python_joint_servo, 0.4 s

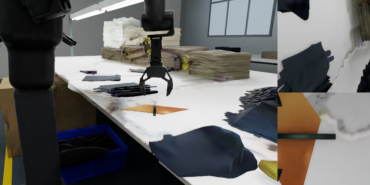R joints 68 -146 -51 -97 -99 61 5, 438 -215 51, 0 -1 -100, 82 -57 1, 91. L joints 50 29 86 -149 49 61 -53, 264 433 256, 75 -32 -58, -40 -92 -2, 94. Camera -81 -972 300, 48 84 -24, 87 -49 1
right.servo_j([1.182, -2.548, -0.889, -1.686, -1.723, 1.057, 0.085])
right.gripper.move(0.091)
left.servo_j([0.871, 0.509, 1.501, -2.595, 0.862, 1.068, -0.917])
left.gripper.move(0.094)

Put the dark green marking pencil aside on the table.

right.servo_j([1.229, -2.545, -0.880, -1.675, -1.722, 1.025, 0.060])
right.gripper.move(0.036)
